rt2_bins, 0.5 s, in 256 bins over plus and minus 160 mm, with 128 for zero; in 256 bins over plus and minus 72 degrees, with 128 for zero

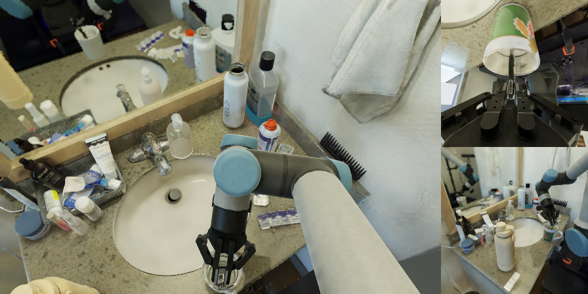R 262 -44 148, -60 53 -60, -66 -75 1, 12. Camera 185 19 806, 45 -30 -84, -53 -85 2

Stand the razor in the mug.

0 128 128 128 128 128 128 164
